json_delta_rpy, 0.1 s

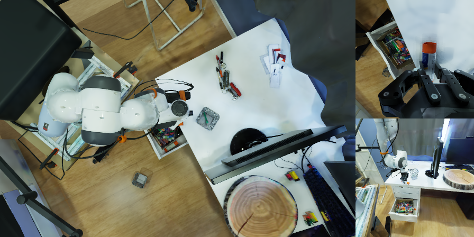R 373 290 20, 0 0 -100, 71 70 0, 27. Camera 452 188 1489, -5 6 -100, 78 63 -1

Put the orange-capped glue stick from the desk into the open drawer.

{"arm": {"position": {"x": -6.8, "y": -12.8, "z": 10.0}, "rotation": {"roll": 0.1, "pitch": 0.0, "yaw": 3.8}, "grip": 0.00}}
